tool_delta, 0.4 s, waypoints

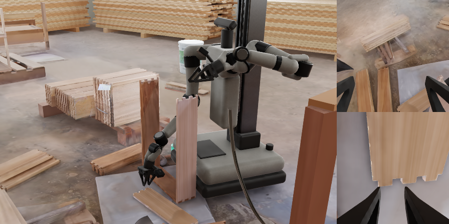R -115 1043 1759, -14 98 -15, -74 -21 -64, 30. L 107 426 1564, -86 41 -30, -20 26 94, 90. Camera 1087, 0 34 94, 100 0 0

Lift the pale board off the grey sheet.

R486495500504500501499 L500500500500500500499
